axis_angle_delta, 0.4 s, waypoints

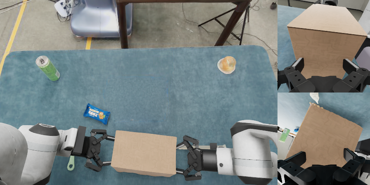R 297 -112 92, 9 91 -40, -93 -6 -35, 85. L 322 123 90, -9 -90 -43, -99 3 16, 85. Camera 230 30 864, 40 -1 -91, 0 -100 1

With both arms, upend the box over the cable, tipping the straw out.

right position: 0.6 -0.1 -0.8; rotation: 0.28 -0.90 -0.32 7.6; gripper: 8.5
left position: -2.0 -0.6 -0.2; rotation: -0.10 -0.95 0.30 6.8; gripper: 8.4
